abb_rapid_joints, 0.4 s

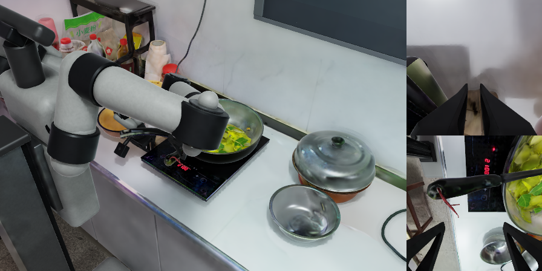R joints -66 75 -78 -142 0 56 -60, 303 -180 219, 0 0 -100, 100 1 0, 89. L joints -41 48 -77 -107 -76 -21 -45, 352 78 25, 24 -15 -96, 7 99 -14, 19. Camera -310 -725 949, 59 49 -64, 64 -77 1
T_ROB_R: MoveAbsJ [-65.7,75.3,-77.6,-142.1,0.1,56.3,-60.0], vmax, fine, tool0;
T_ROB_R: g_MoveTo 89.2;
T_ROB_L: MoveAbsJ [-41.0,48.2,-76.6,-107.5,-76.3,-20.9,-44.7], vmax, fine, tool0;
T_ROB_L: g_MoveTo 18.5;

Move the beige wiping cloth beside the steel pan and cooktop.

T_ROB_R: MoveAbsJ [-65.7,75.2,-77.4,-141.7,0.1,56.0,-60.3], vmax, fine, tool0;
T_ROB_L: MoveAbsJ [-40.8,47.9,-76.6,-107.3,-76.7,-20.9,-44.1], vmax, fine, tool0;
T_ROB_L: g_MoveTo 18.6;
